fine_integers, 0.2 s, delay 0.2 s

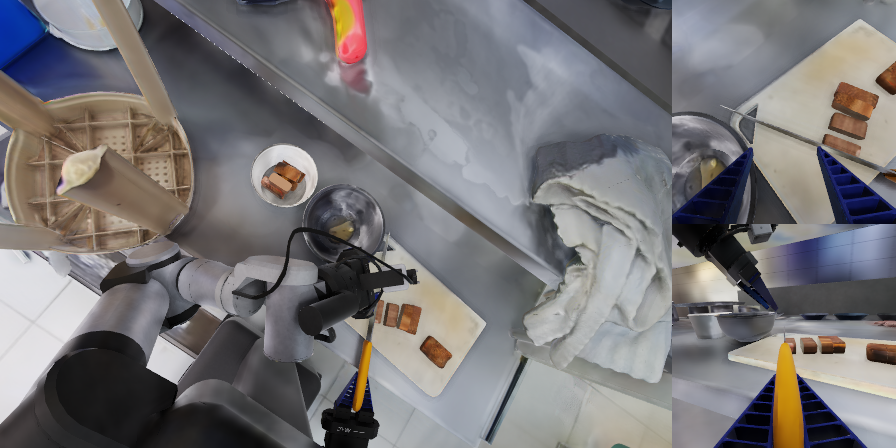R 150 -124 33, 91 37 17, 37 -93 0, 19. L 333 -15 104, 50 -48 -72, -71 -70 -3, 65. Camera 213 147 760, 24 -5 -97, 56 -81 18
15036,-12389,3344,-18186,-3503,-21634,1901,33340,-1530,10395,24775,-10493,10198,6466

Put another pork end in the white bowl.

15035,-12381,3347,-18183,-3507,-21628,0,31829,-6436,9414,23323,-12786,9156,6542
